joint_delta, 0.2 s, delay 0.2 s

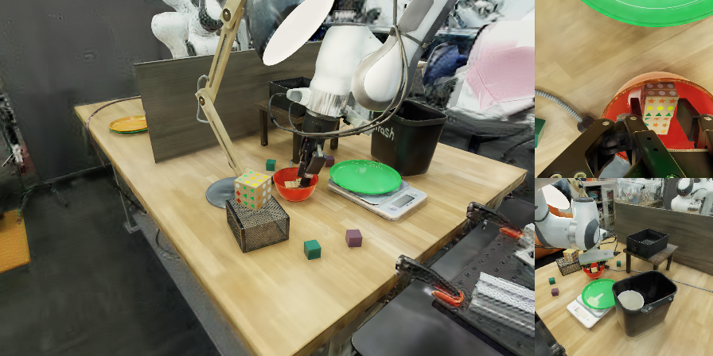R joints -41 37 38 -135 -46 167 -24, 514 84 52, 12 19 -97, -85 53 0, 38. Camera 29 567 434, 69 -53 -49, -61 -79 -2

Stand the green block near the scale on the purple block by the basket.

R424422558430545487529501
